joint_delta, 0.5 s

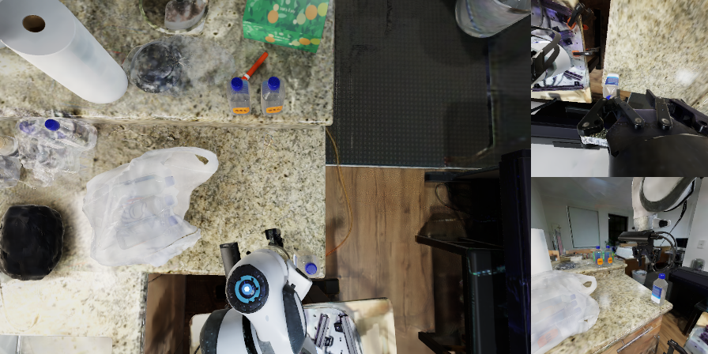R joints 1 -37 10 -152 -8 115 98, 348 20 224, 2 -23 -97, 100 9 0, 60. Camera 449 68 1091, 11 -3 -99, -9 -100 2

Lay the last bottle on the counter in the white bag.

R456393572385388490560499
